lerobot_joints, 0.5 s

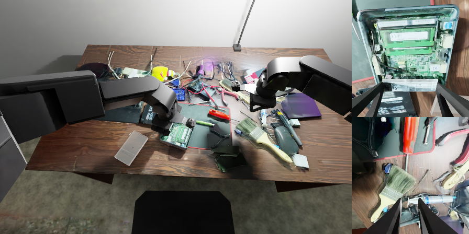R joints -46 41 62 -79 -51 43 77, 539 -249 114, 0 1 -100, 97 -25 -1, 24. L joints 55 -21 -90 76 37 -49 -60, 492 68 52, 0 -1 -100, -92 40 0, 76. Torso joints 20. Base. Camera 218 27 603, 49 2 -87, 1 -100 -1
{"right_j1.pos": -46.2, "right_j2.pos": 41.5, "right_j3.pos": 61.7, "right_j4.pos": -79.0, "right_j5.pos": -51.5, "right_j6.pos": 43.1, "right_j7.pos": 77.4, "right_grip.pos": 24, "left_j1.pos": 55.1, "left_j2.pos": -21.0, "left_j3.pos": -89.5, "left_j4.pos": 76.2, "left_j5.pos": 36.6, "left_j6.pos": -49.4, "left_j7.pos": -59.8, "left_grip.pos": 76, "t1.pos": 19.9, "forward.pos": 0.0, "left.pos": 0.0, "turn_left.pos": 0.0}

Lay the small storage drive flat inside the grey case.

{"right_j1.pos": -46.2, "right_j2.pos": 41.5, "right_j3.pos": 61.7, "right_j4.pos": -79.0, "right_j5.pos": -51.5, "right_j6.pos": 43.1, "right_j7.pos": 77.4, "right_grip.pos": 25, "left_j1.pos": 54.9, "left_j2.pos": -20.7, "left_j3.pos": -89.6, "left_j4.pos": 75.9, "left_j5.pos": 36.4, "left_j6.pos": -49.3, "left_j7.pos": -59.4, "left_grip.pos": 65, "t1.pos": 19.9, "forward.pos": 0.0, "left.pos": 0.0, "turn_left.pos": 0.0}
